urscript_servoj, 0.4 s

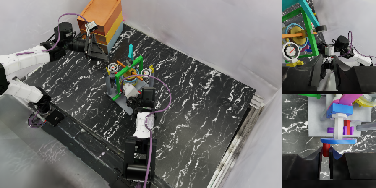R joints 32 80 43 -12 -25 -47, 273 -84 97, 30 67 -68, 95 -15 27, 15. L joints -8 65 46 10 48 -61, 294 111 298, 54 -84 -11, -27 -29 92, 26. Camera -167 -423 1105, 42 31 -85, 60 -80 1
servoj([0.5531, 1.3937, 0.7566, -0.2021, -0.4380, -0.8133]) # right
rq_move(213) # right
servoj([-0.1444, 1.1413, 0.8062, 0.1672, 0.8393, -1.0611]) # left
rq_move(182) # left

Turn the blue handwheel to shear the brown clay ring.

servoj([0.5664, 1.3311, 0.8131, -0.3241, -0.4414, -0.7964]) # right
rq_move(231) # right
